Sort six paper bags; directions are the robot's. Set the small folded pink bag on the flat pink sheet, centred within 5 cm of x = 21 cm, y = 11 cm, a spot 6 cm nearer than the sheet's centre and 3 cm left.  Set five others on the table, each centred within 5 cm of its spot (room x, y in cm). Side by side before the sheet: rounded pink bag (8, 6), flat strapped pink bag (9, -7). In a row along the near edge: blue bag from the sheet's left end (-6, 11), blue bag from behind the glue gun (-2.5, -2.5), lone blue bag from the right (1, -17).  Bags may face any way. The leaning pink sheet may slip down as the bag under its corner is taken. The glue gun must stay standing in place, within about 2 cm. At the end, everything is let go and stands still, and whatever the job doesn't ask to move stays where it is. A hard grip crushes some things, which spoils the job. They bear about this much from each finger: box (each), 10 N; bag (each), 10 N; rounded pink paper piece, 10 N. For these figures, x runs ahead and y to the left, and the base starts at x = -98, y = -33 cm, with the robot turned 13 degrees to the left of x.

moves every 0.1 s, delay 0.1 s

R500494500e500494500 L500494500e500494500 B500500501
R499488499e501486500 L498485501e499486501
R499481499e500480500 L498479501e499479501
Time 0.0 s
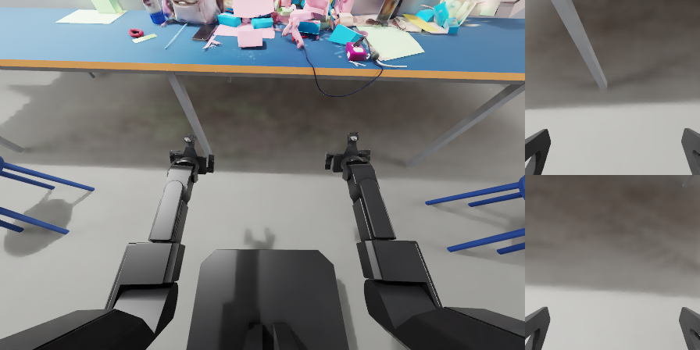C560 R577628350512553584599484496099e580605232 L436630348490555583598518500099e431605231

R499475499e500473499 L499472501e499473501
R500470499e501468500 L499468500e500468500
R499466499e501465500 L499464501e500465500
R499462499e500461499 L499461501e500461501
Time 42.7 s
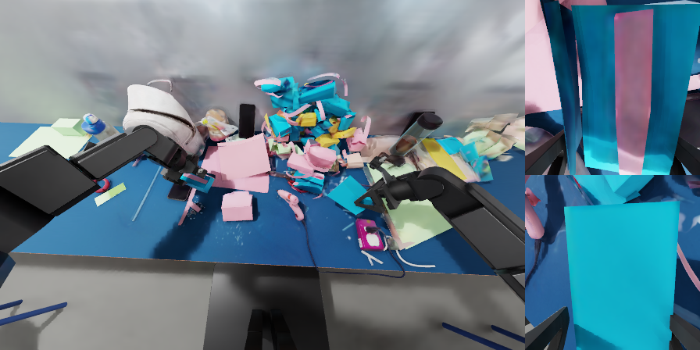C560 R576626294454589509573532561069e631573221 L432636321501599516464515408068e386559265

R463495479500489500500 L502500463499496498500
R463499479501489500500 L504497466501495498500
R460500479501489502500e496505507 L502496466501495498500
R461500478500489502500e496504510 L502496465500496498500
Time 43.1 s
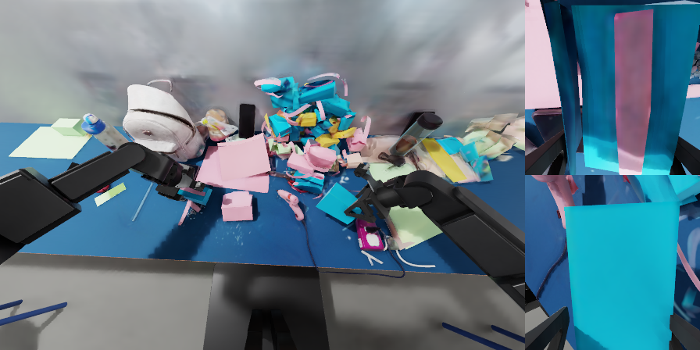C560 R564625288454588504565531569069e630574222 L433636310501599517471516406068e381559257

R464499480500488500500 L502496465500495498500
R464495486502489500500 L503496465500495497500
R460496487502490502500 L502497464500496498500
R460497484502489502500e490510516 L502496464500495498500
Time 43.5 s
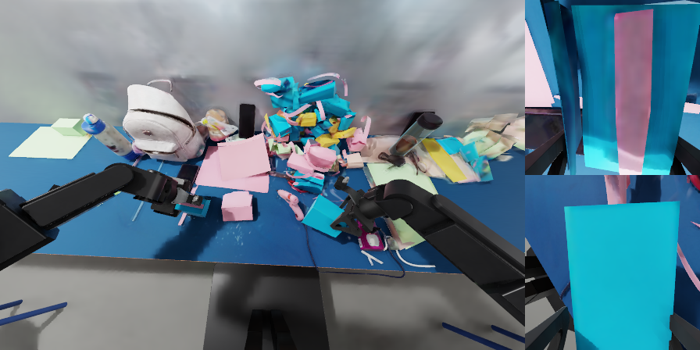C560 R550627278454589495554532578069e627577225 L432636296501598518481518404068e376558246

R463498485502490501500e492507520 L503496464500495498500
R464499485502489501500 L502496464499496498500
R464503485502489501500 L503496464499496498500
R461504485501489502500 L502496465500495499500
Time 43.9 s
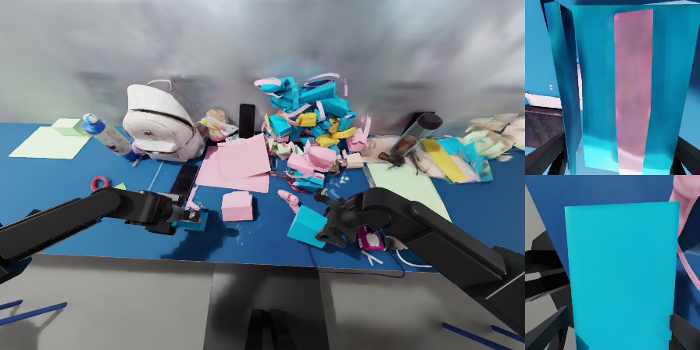C560 R539628272456589491545530584069e623581229 L432636285501598519488519403068e373555239

R463506485501490501500e483513519 L503499466500496498500
R466510487502491501500e484511521 L502500469500497499500
R469510487502490501500 L500501473500497499500
R479506493501494501500 L501499483
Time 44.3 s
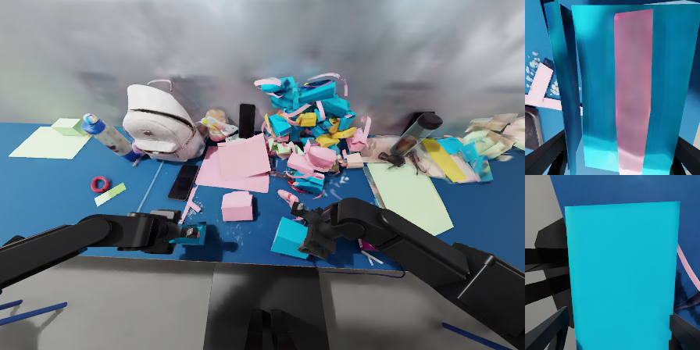C560 R526632266456589486533530590069e617587234 L433638273502598520496520402068e371553234

R488512499 L500505488499499500500e500502491
R495518503501498498500e496499512 L500509493e502507493
R496521500e496499513 L501513491
R497517502 L502512495
